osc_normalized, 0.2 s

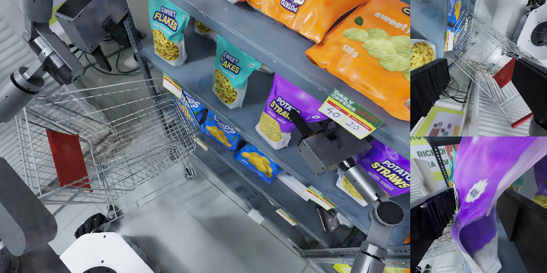R 668 -206 207, 39 91 -15, 90 -41 -12, 49. L 428 225 311, 0 0 -100, -97 -25 0, 72. Camera 242 -239 809, 30 27 -91, 67 -75 0

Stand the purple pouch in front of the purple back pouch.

[0.000, 0.000, -0.013, 0.000, 0.000, 0.000, 0.80, 0.000, 0.000, 0.000, 0.000, 0.000, 0.000, -1.00]
